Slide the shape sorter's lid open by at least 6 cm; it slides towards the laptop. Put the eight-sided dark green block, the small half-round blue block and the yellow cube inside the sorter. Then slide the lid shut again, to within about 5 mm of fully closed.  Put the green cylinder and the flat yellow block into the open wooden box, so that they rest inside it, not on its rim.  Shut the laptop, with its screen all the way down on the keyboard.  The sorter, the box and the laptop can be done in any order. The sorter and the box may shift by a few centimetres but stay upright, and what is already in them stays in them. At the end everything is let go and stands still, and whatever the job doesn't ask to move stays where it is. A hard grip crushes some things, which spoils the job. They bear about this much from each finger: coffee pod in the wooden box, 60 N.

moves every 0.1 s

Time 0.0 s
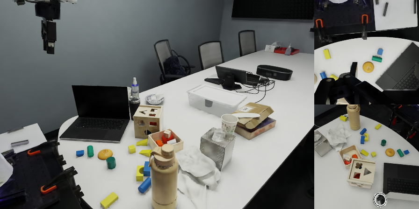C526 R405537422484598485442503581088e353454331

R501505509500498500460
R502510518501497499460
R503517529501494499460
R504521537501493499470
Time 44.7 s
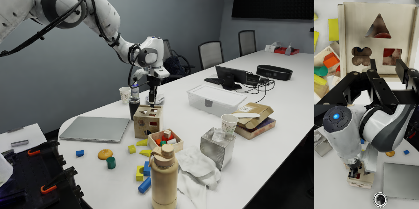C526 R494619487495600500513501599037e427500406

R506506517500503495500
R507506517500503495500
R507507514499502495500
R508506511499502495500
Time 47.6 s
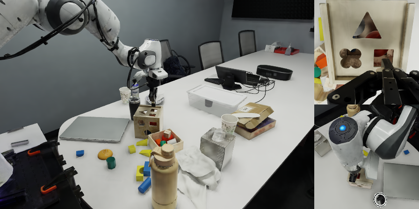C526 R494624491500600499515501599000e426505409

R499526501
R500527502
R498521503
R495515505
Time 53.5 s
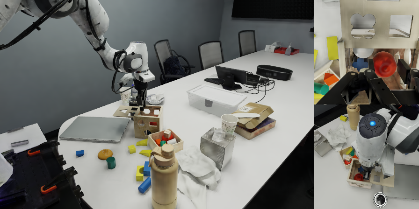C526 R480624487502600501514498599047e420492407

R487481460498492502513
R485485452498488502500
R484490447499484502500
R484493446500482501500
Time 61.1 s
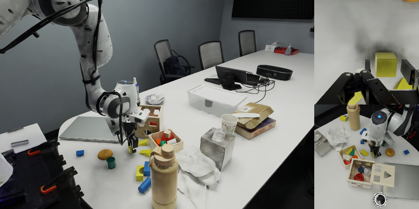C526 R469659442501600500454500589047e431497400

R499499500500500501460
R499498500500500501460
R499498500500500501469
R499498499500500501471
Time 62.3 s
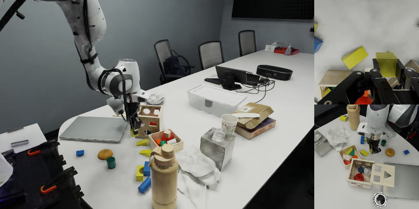C526 R472635448501600499447501585029e425481393

R506458513495475498490
R509464516495473498490
R514470521496473497490
R516473524496472497490
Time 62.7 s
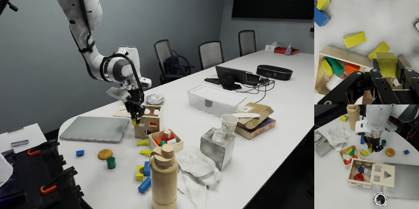C526 R475624453505600496427506568029e422476390

R518477527496472496490
R519479529496472496490
R520481532497472496490
R521483534497472496490
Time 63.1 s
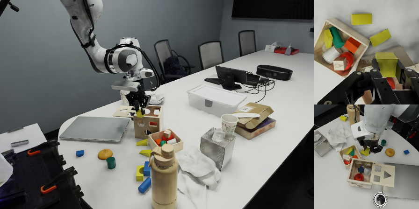C526 R480616460511599496412511546029e421476391

R523488537497473496490
R525493540497473496490
R522503537498478497490
R519510533499482498490
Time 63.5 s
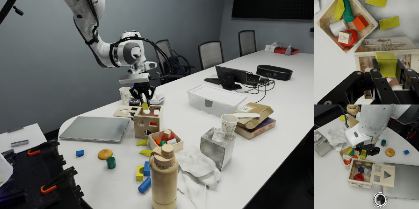C526 R487611469516599497404516524029e422478392

R514519527499487499490
R510523522499491499490
R507532518499494500490
R504538515499496500490
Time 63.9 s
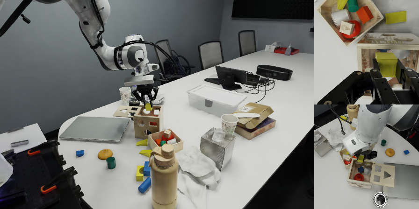C526 R489616473516599497403517517029e425483395

R502543514
R502545513
R503534513
R504532513501498498490
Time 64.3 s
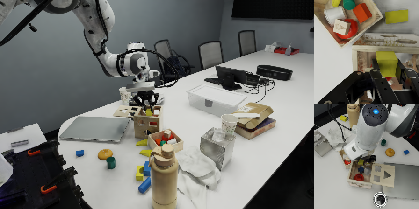C526 R490623474515599497402516516029e427489398

R502535508
R500540507
R500539505
R499542503
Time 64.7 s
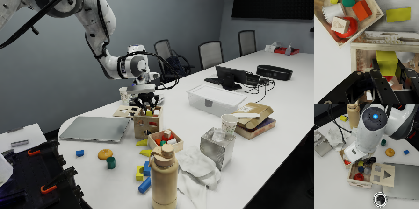C526 R490628475515599497402516515029e428491399

R500537504
R502527507
R502521508
R502518508
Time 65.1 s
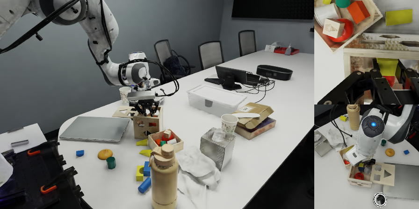C526 R489634474514599496402515514029e430496401

R502517509501500497490
R502517509501500497490
R501514509502500497490
R501512509502500497490
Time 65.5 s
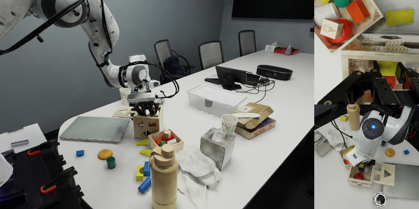C526 R490637474515599496402515514029e430497401

R501510509
R501508509
R501508509
R501507509
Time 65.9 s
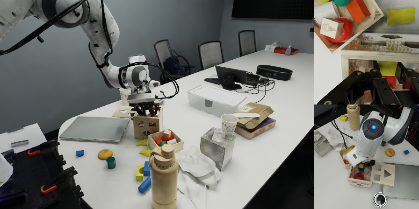C526 R490637475516599497402516515029e430498402

R500507507
R500506505
R501503503
hold
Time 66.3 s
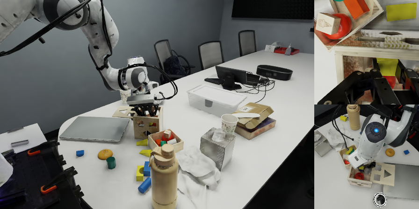C526 R489639476517598498403517515029e429499404

R502499500
R501498499
hold
R499499499
R499499499
R499499499
R499499499
R499499499
R499499499
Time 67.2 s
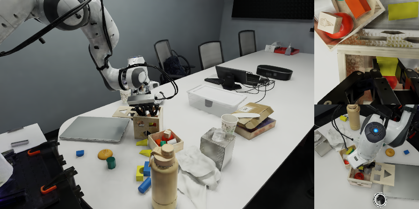C526 R490639477518598498403518515029e429500404

R499499499499500501514
R498499499499500501508
R498499499499500501508
R498499499
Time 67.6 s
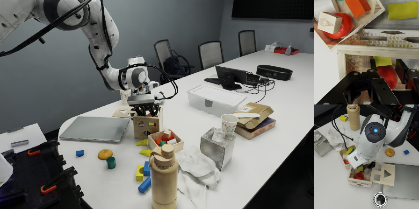C526 R490639477518598498403518515037e429499404

R498487498
R499475499
R497457495
R494444490
